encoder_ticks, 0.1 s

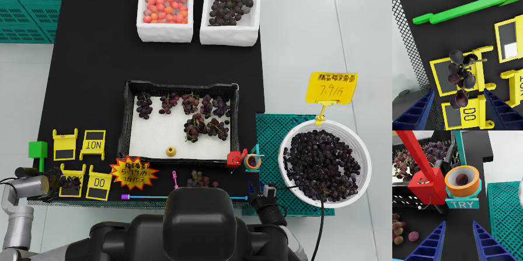R joints 45 -51 15 -127 67 9 21, 238 -278 130, 84 21 -49, 12 -97 -20, 42. L joints 22 69 13 -91 71 63 21, 224 572 105, 17 10 -98, 97 -19 15, 78. Camera 79 -8 1394, 29 -1 -96, 1 -100 2
2555,1472,2222,603,2809,2151,2282,42,2301,2828,2195,1011,2853,2761,2285,78

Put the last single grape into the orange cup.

2393,1360,2463,608,2662,2307,2110,43,2301,2828,2195,1011,2853,2761,2285,78
